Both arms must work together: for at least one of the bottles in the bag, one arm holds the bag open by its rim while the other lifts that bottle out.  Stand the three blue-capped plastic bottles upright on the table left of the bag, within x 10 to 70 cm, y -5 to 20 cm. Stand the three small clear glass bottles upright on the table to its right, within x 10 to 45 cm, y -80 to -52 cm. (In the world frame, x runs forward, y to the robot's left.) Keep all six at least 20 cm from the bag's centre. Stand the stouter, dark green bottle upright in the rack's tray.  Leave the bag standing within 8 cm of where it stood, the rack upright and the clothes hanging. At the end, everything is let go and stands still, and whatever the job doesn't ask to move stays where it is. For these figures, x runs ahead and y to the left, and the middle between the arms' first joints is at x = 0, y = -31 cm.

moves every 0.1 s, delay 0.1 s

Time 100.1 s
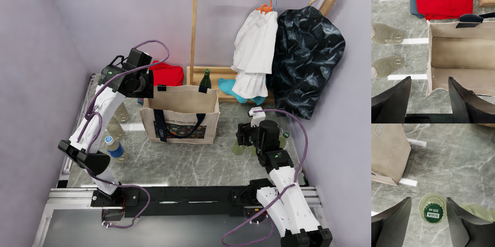C560 R566702359480555581597499524055 L459663382497578563600504500055

R502509492495500499500
R502505495496501499500
R501502497
hold
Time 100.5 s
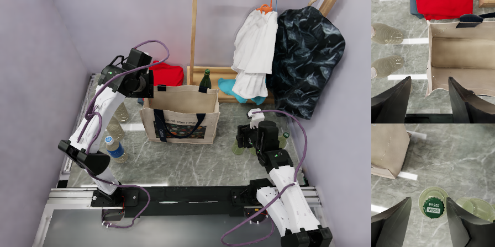C560 R566704357481558579597500524055 L459663382497578563600504500055

hold
R500495501
R500491501
R500479500502500500500
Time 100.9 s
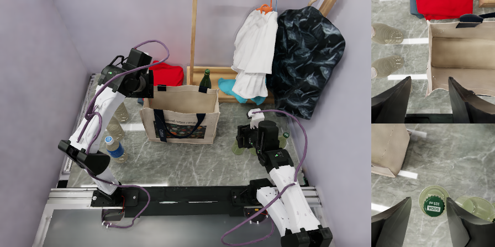C560 R566703357481559579597500524055 L459663382497578563600504500055

R500471499
R502467491
R504469484
R505477479
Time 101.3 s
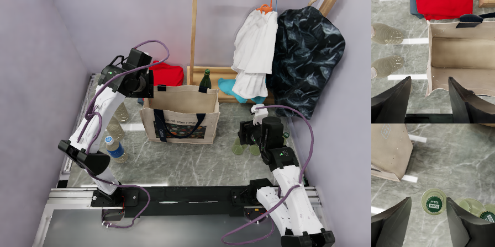C560 R566691356480555581597499524055 L459663382497578563600503500055

R505483477496500499500
R504489481496500499500
R504494485496500499500
R503500490
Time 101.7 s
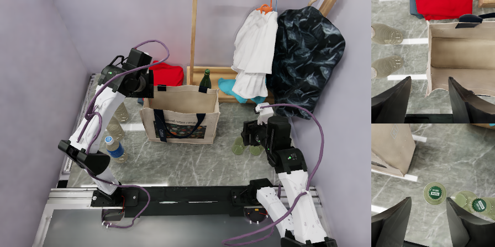C560 R567686352480557580597499524055 L459663382498578563600503500055

R502502493
R502501496
R501500498
hold
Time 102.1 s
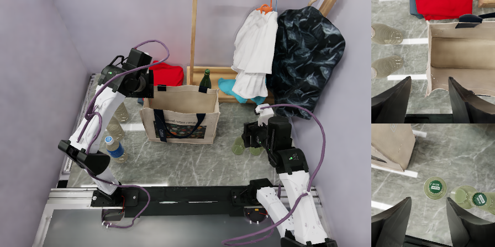C560 R567687350481559578597499524055 L459663382498578563600503500055

R501498500
R501498500
hold
hold
